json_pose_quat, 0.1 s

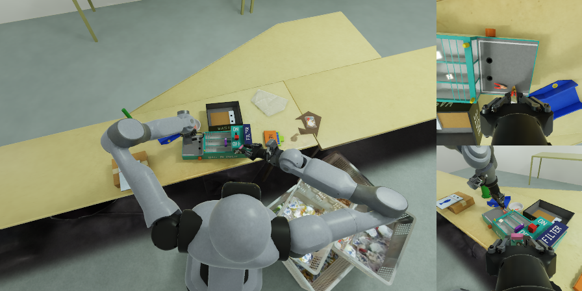R 449 -43 199, 48 65 -58, 80 -60 -1, 30. L 575 257 64, 30 7 -95, -20 98 1, 13. Camera -95 41 1249, 46 3 -89, 6 -100 0
{"right": {"position": [0.449, -0.043, 0.199], "rotation": [0.208, -0.796, -0.397, -0.405], "gripper": 0.030}, "left": {"position": [0.575, 0.257, 0.064], "rotation": [0.155, -0.098, 0.983, 0.020], "gripper": 0.013}}

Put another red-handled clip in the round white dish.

{"right": {"position": [0.449, -0.042, 0.199], "gripper": 0.000}, "left": {"position": [0.588, 0.258, 0.086], "rotation": [0.157, -0.099, 0.982, 0.019], "gripper": 0.007}}
